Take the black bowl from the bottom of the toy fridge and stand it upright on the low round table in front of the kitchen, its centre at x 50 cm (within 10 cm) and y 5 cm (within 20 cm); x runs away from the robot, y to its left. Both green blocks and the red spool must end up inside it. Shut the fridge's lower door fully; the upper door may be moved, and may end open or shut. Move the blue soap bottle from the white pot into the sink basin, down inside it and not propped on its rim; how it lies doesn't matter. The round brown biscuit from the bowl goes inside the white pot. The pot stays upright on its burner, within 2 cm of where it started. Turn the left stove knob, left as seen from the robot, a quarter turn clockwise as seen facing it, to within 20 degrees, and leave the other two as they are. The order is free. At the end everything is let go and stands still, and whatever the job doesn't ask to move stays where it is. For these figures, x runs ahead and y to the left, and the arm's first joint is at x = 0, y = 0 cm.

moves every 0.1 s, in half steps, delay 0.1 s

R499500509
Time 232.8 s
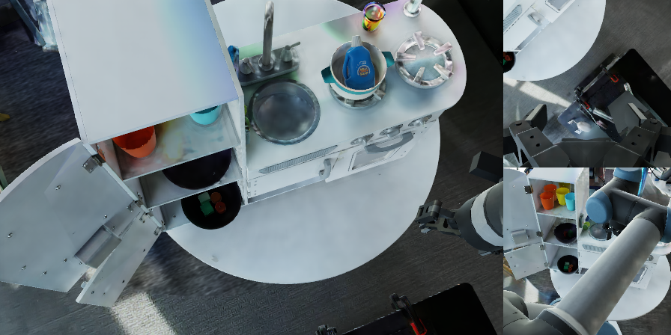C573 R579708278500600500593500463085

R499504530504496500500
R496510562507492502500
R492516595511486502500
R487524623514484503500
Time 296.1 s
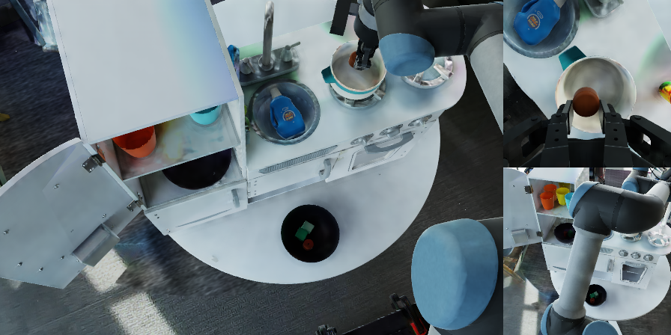C573 R558748381500600500524500597028

R505502509
R501504504
R501504504
R501502504
R501502504
hold
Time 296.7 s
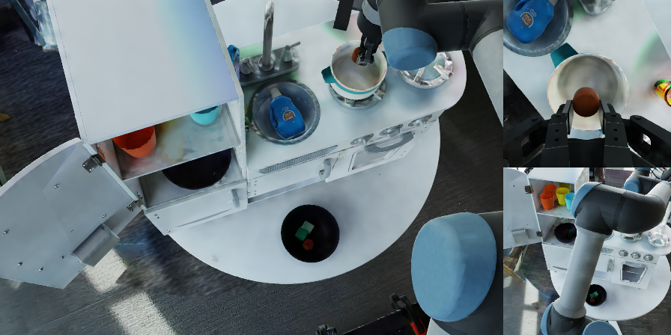C573 R559748381500600500524500597028

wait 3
R500512500
R500524500
R500532500
R500534500
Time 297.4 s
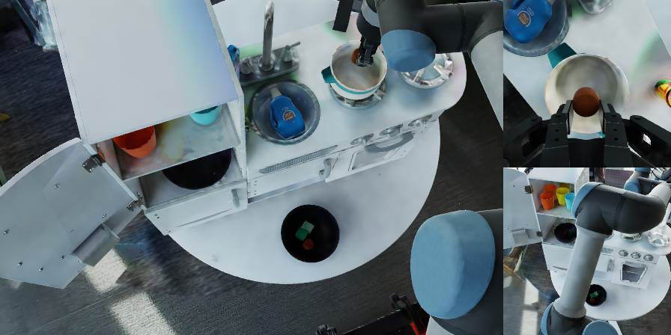C573 R559751382500600501524499597028

R502534499
R502536499
R501536497
R499536498
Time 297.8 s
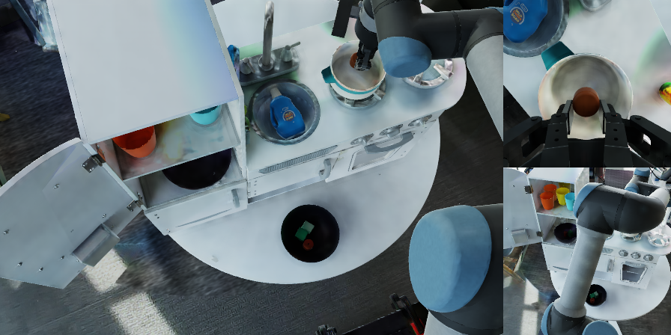C573 R559757382500600501524499597028

R499536498
R499536498
R499536496
R500536496
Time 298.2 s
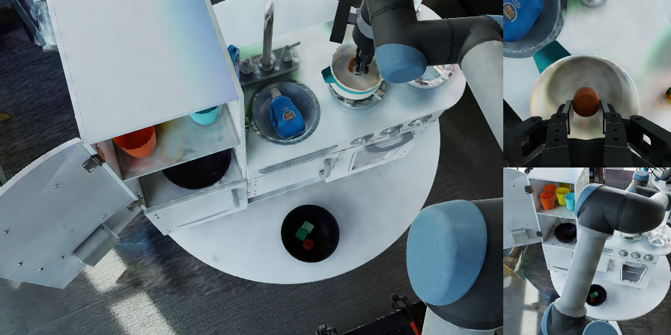C573 R559762382500600501524499597028

R500532496
R499530496
R499522496
R499518496
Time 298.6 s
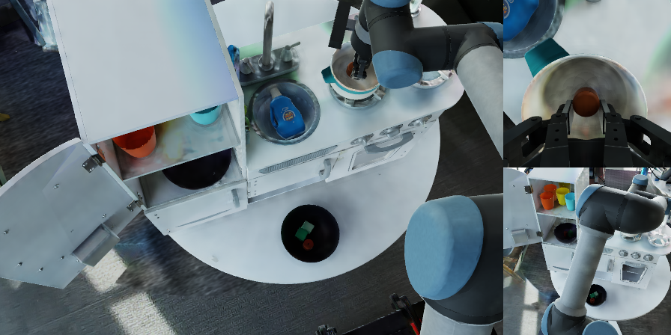C573 R559767383500600501524499597028

R499514496
R499512496
R499510496
R499508496
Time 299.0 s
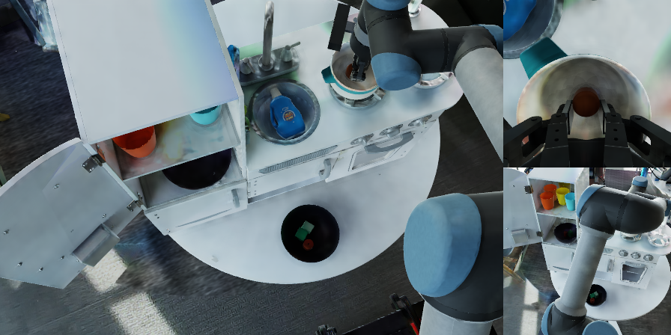C573 R559768383500600501524499597028

R499508496
R500506494
R498506494498500501514
R499502496498500501510
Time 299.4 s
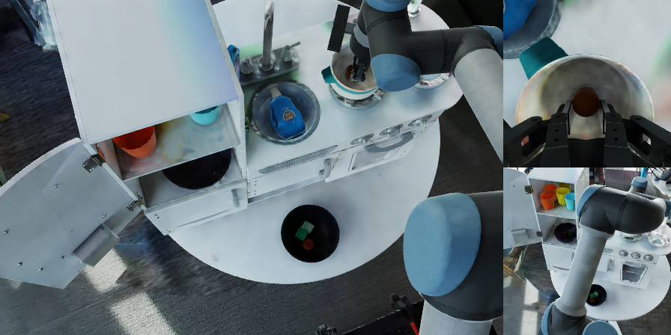C573 R559770382500600500524500597028

R500500500500500500510
hold
hold
hold
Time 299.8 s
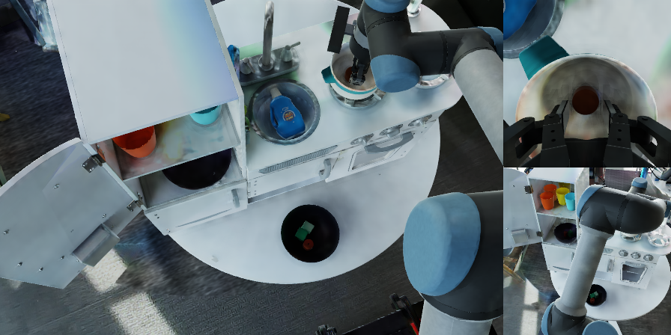C573 R559770382500600500524500597039

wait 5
R498486501
R498476501
R500468500
R500468500
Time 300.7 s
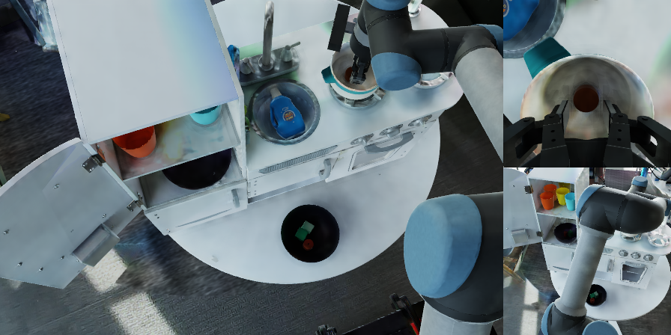C573 R559767382500600500524500597039

R501468502
R499468503
R499468503
R501468502
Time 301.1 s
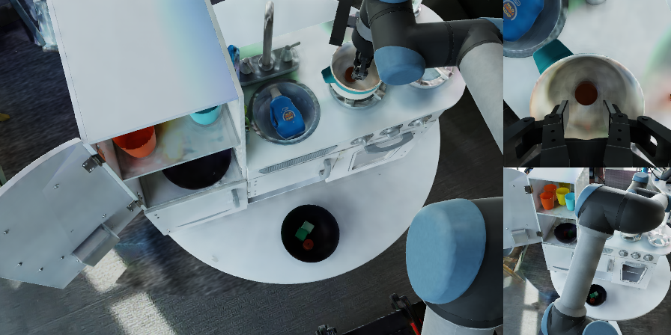C573 R559762382500600500524500597039

R501468502
R500468500
R500466500500500500494
R501466502500500500494
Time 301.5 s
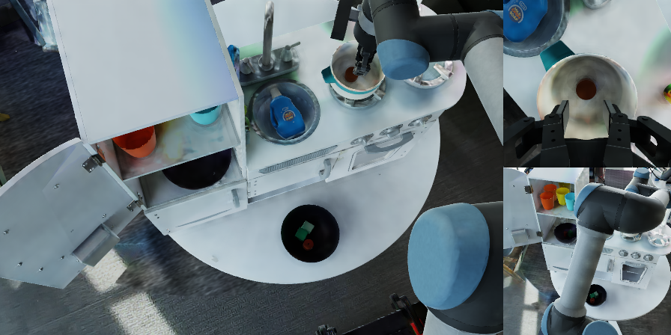C573 R559756382500600500524500597038

R499466503500500500486
R499468503500500500491
R501478502500500500493
R501490502
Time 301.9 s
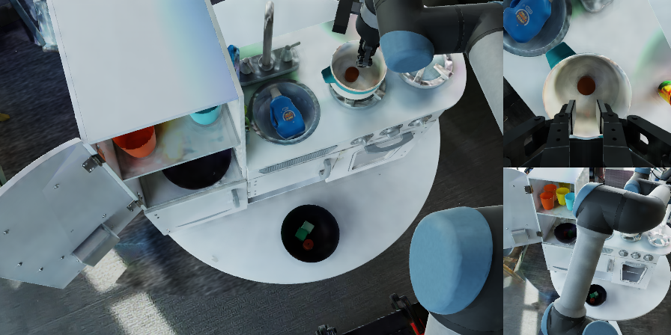C573 R559751382500600499524501597024

hold
hold
R504498494499502503500
R515498479495510508500
R531500452489520515500
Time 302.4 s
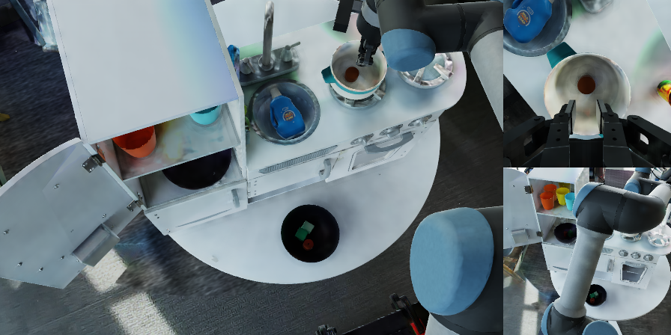C573 R560751381498600498526502597024

R546500424481532522500
R553496398473542530500
R556490378467552536500
R552484362463562542500
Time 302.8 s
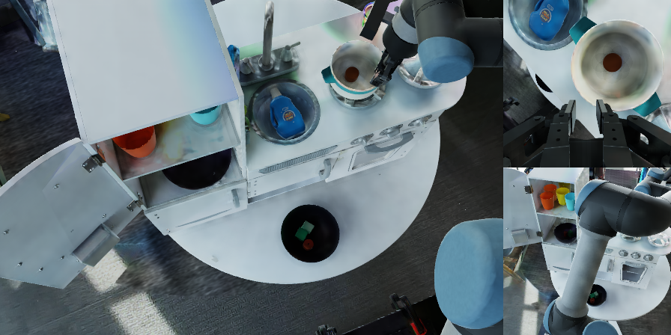C573 R569750364479597486546523586024

R543476350460570547500
R530466349456578551500
R518456352454584554500
R505450363451588557500
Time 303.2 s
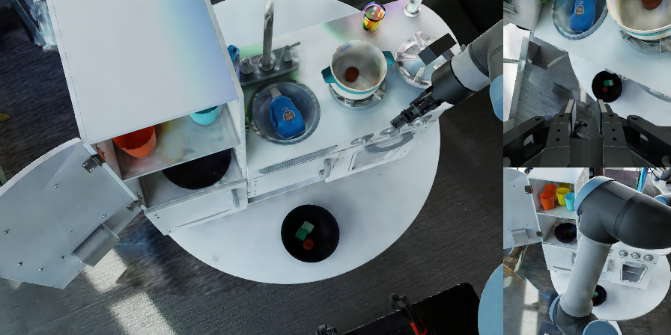C573 R575744337441579481566560546024

R498446379452590559500
R493446398453590561500
R496450418455588560500
R498456439457586560500
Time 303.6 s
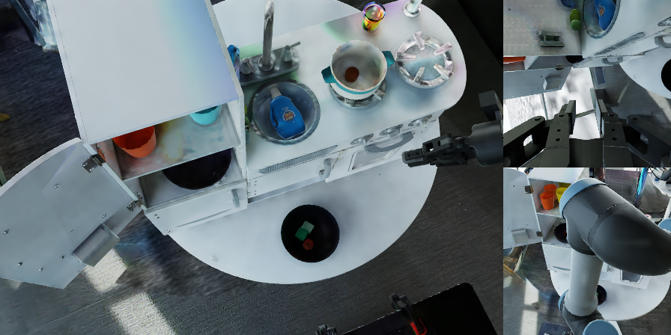C573 R574734316412547506546588489024

R504466455460582558500
R509476467463576555500
R517486476468568551500
R520494484474558544500
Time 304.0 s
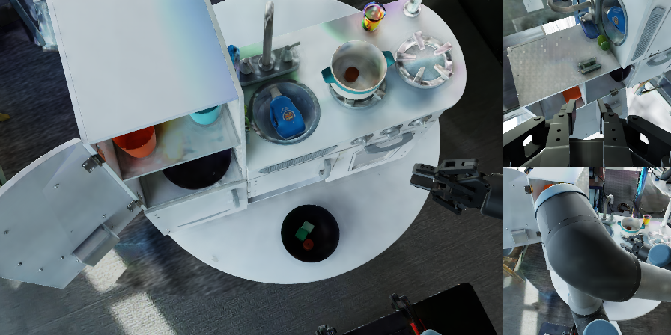C573 R576729310412520543499589455024

R520502490480548538500
R514506492486536529500
R509506496490522519500
R503504497497508508500
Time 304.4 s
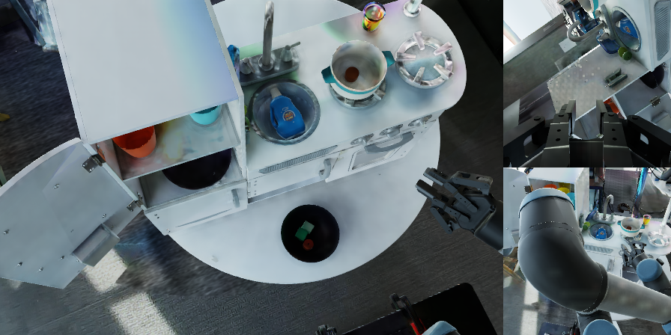C573 R579729308422509562470581451024

hold
hold
hold
hold
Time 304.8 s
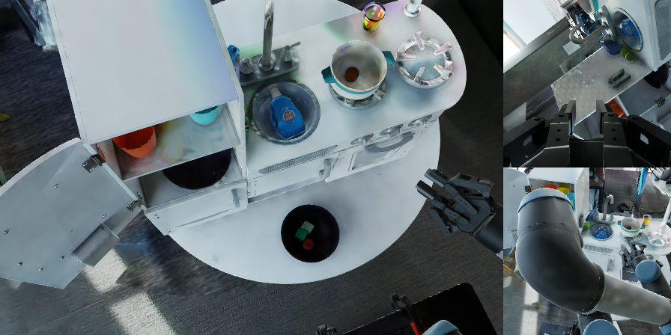C573 R579729308423508563469581451024

R501502504499502503500
R502504516497504510500
R503510535494508517500
R503518552491512527500
R504528567488516535500
R502542577485518540500
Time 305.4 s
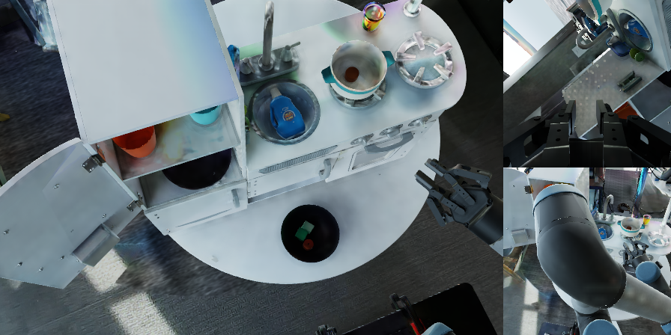C573 R580732316427500568453573450024

R500560584482520543500
R495580581479522545500
R491602576475524546500
R485622568472526545500
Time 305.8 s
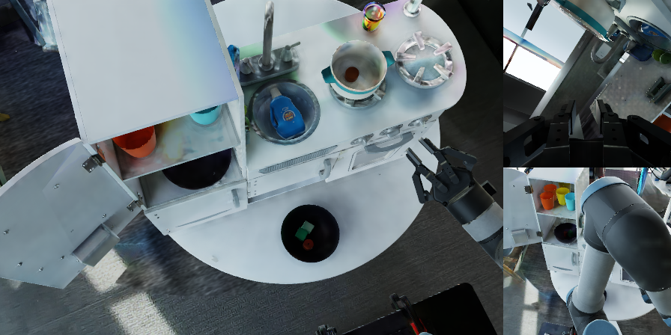C573 R579745331439490578429549450024

R480636555472526543500
R476646537470524539500
R475648518471524535500
R475644503473522530500
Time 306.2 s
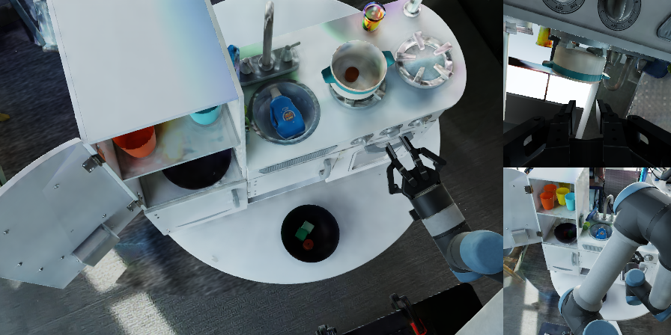C573 R576771339455492589412519457024

R477632490477520524500
R481614484480516521500
R485588482484514515500
R491554488490508508500
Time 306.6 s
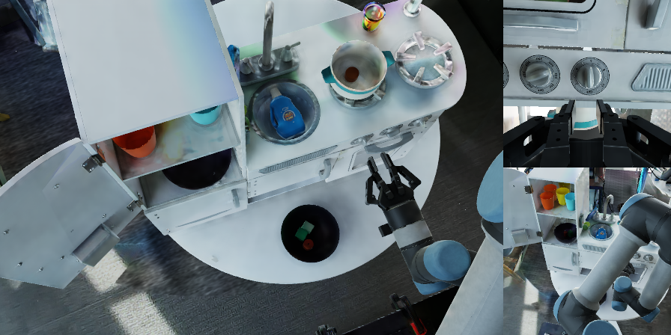C573 R572793337466499594406501466024

R495524493
R497506499
hold
hold
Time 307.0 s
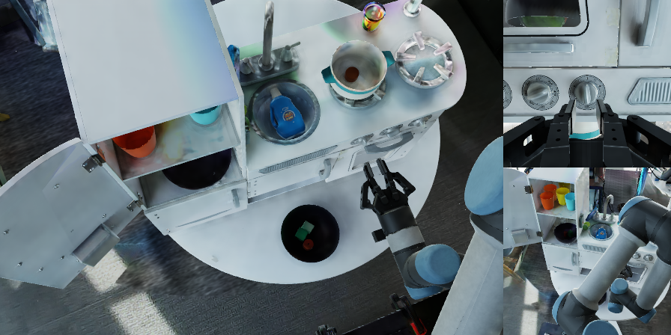C573 R572795336468500595405500468024

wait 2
R495500510501500497500
R493500520502500495500
R490498530502500493500
R490496530502500493500
R490494530502500493500
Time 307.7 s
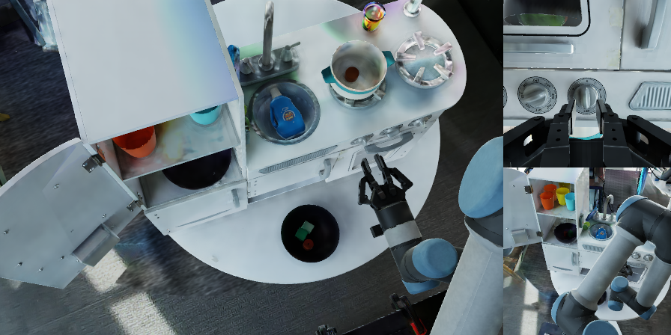C573 R570796340468501595405503468024

R490496530502500495500
R491496527
R492496523
R495496515
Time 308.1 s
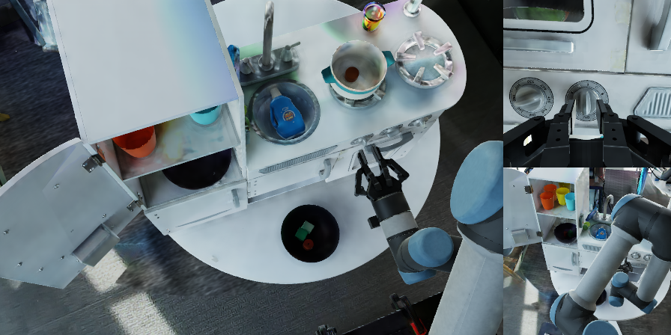C573 R569796345468501595405505468024

R496496512
R497496510
R497494510
R498494507
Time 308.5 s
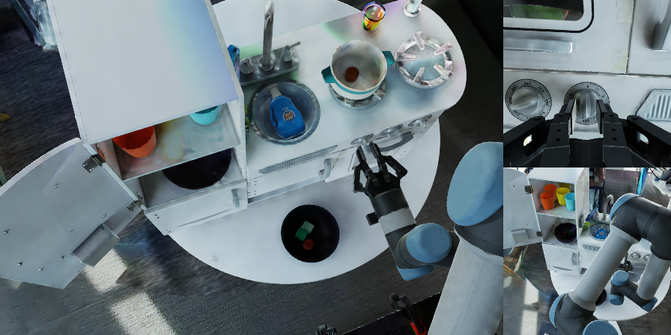C573 R568796346468501595405505468024

R500494504
R500496504
R500496504
R499498503502500499491
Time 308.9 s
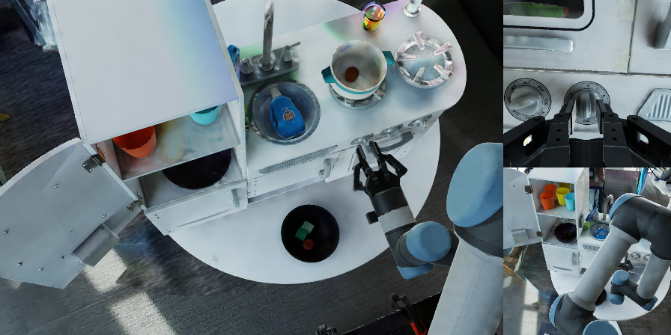C573 R568795347468501595405505468024

R500498500502500499491
R500500500502500499492
hold
hold
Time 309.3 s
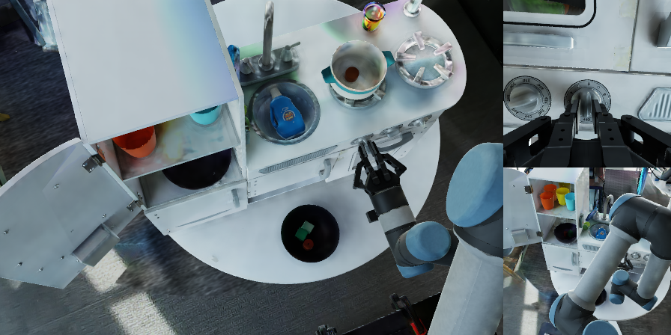C573 R568795347468500595405506468015

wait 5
R500500500490500525500
R500500500483500550500
R500500500472500582500
R500498500468500594500
R500498500464500606500
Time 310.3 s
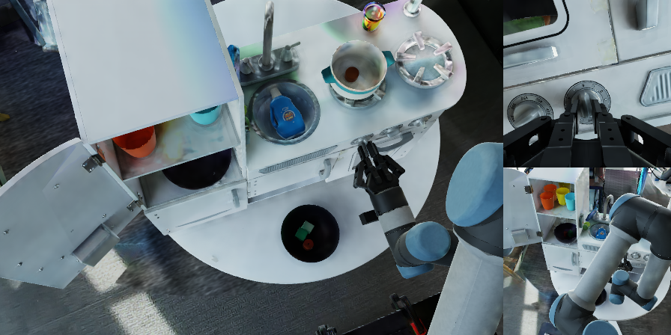C573 R568795347468500595413461470015

R498498501466500605500
R498498501466500605500
R498498501465500604500
R501498502469500591500
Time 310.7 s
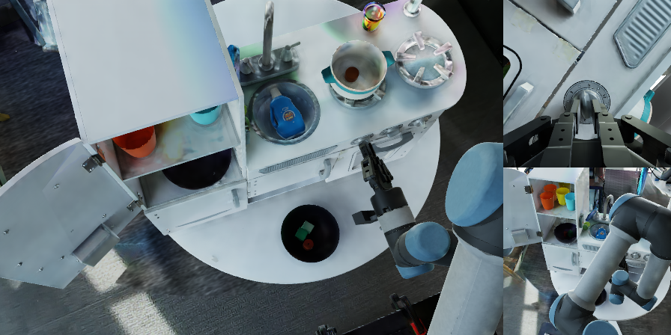C573 R568795347468500595458410486015

R501496502473500581500
R501496502482500554500
R501496502488500537500
R501496502497500514500
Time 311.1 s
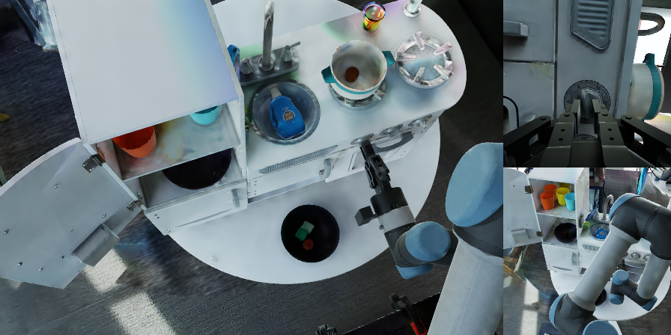C573 R568795347468501595496400499015

R501496502500500506500
R503496492
R506498483
R510498475500500500507
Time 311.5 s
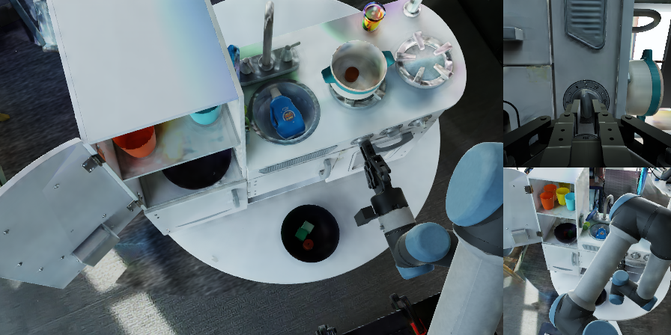C573 R568795345468500595499400499015

R510498475500500500507
R511498472500500500516
R510498475500500500510
R506500483500500500508
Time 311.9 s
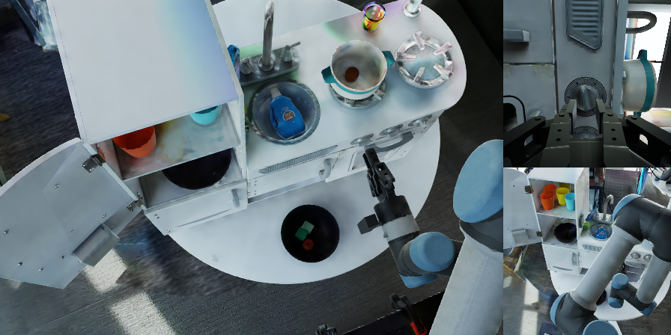C573 R570795341468500595499400499032

R505500485498500501511
R506500483500500500511
R508500482500500500511
R507498484500500500514
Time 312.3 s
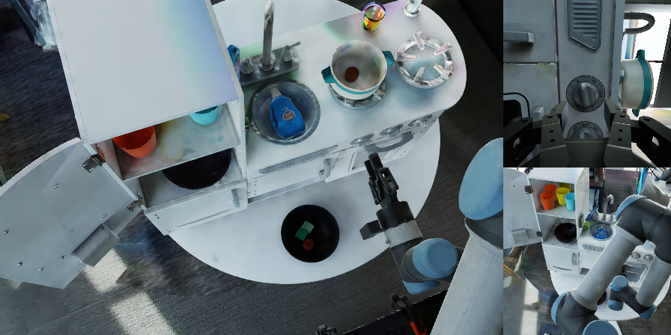C573 R571795338468500595499400499043

R505496485498500501513
R505496485500500500512
R505494490
R506488487500500500516
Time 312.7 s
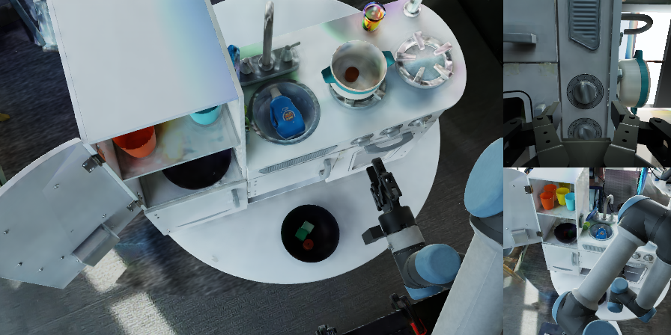C573 R572795335468500595499400499056

R507482484500500500516
R506476487500500500527
R503472492500500500515
R501480497500500500512
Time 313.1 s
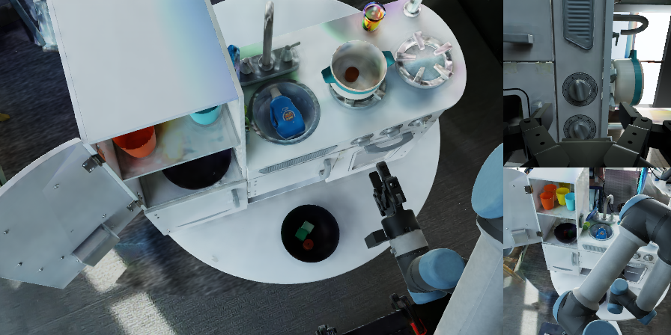C573 R572791333468500595499400500084

R502488499
hold
hold
hold
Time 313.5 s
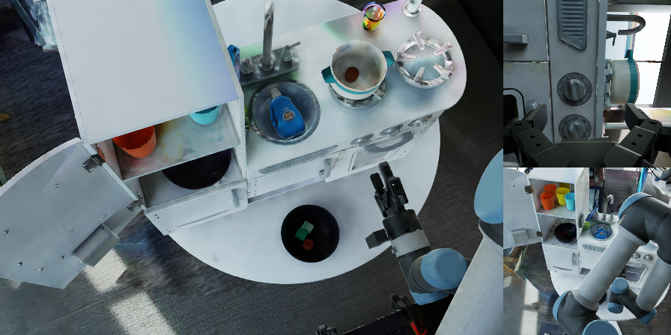C573 R572790333468500595499400500085

hold
hold
hold
hold
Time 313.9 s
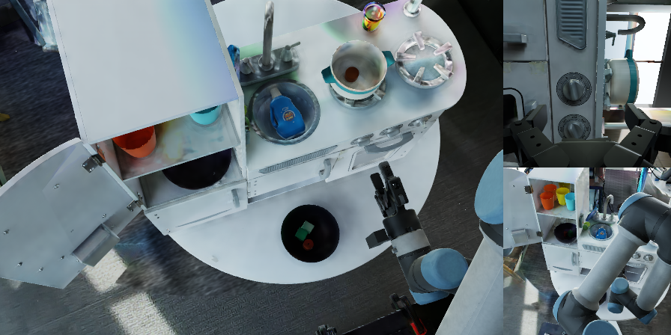C573 R573790333468500595499400500085

hold
hold
hold
hold
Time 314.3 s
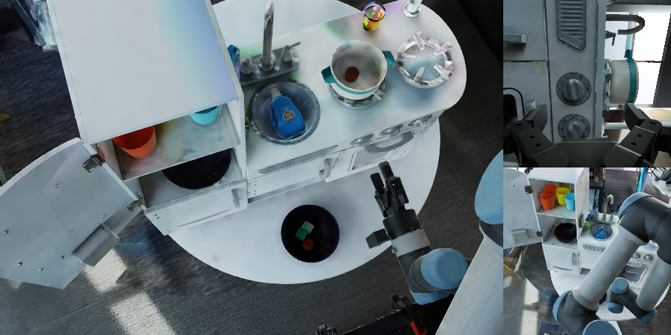C573 R573790333468500595499400500085

hold
hold
hold
hold
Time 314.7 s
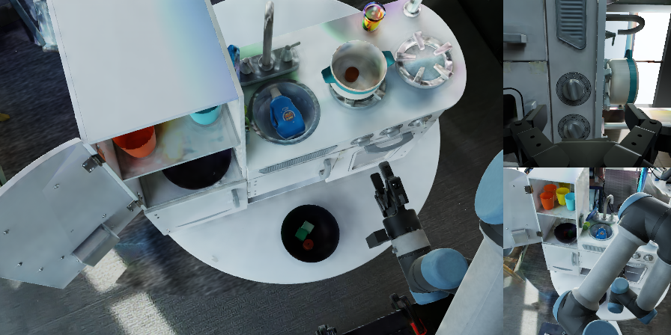C573 R573790333468500595499400500085

done
